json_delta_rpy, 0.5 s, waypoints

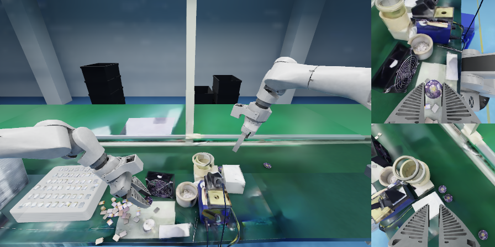R 470 -220 218, 15 22 -96, 82 -57 0, 23. L 269 181 111, 9 -47 -88, -98 -18 -1, 41. Base. Camera -123 27 652, 89 0 -46, 0 -100 0

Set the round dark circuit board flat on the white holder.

{"right": {"position": {"x": 0.2, "y": -0.1, "z": 0.4}, "rotation": {"roll": -0.2, "pitch": 0.0, "yaw": 0.0}, "grip": 0.19}, "left": {"position": {"x": -23.2, "y": 10.3, "z": -37.1}, "rotation": {"roll": 0.0, "pitch": 0.3, "yaw": -4.4}, "grip": 0.31}, "base": {"forward": -0.2, "left": 0.3, "turn_left": 0.0}}
